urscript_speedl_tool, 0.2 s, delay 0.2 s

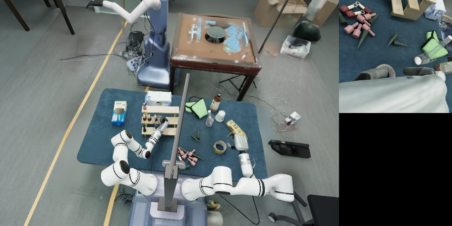R 419 1101 485, -50 76 42, 15 -40 90, 28, tips -3 99 122, -12 127 142, -19 82 91, -37 86 78, -52 84 64. L -77 1166 702, -54 0 84, 84 0 54, 20, tips -30 94 115, -26 113 152, -7 83 92, 3 93 75, 22 92 73. Camera 1327, 2 84 54, 100 -2 0

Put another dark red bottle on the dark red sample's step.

speedl(in_tool([0.146, -0.072, 0.196, 0.37, -0.30, -0.72]), a=5) # right
rq_move(170) # right
set_thumb([0.000, 0.000, 0.000]) # right
set_index([0.000, 0.000, 0.000]) # right
set_middle([0.000, 0.000, 0.000]) # right
set_ring([0.000, 0.000, 0.000]) # right
set_little([0.000, 0.000, 0.000]) # right
speedl(in_tool([0.113, -0.090, -0.017, 0.20, -1.20, -0.77]), a=5) # left
rq_move(185) # left
set_thumb([0.000, 0.000, 0.000]) # left
set_index([0.000, 0.000, 0.000]) # left
set_middle([0.000, 0.000, 0.000]) # left
set_ring([0.000, 0.000, 0.000]) # left
set_little([0.000, 0.000, 0.000]) # left
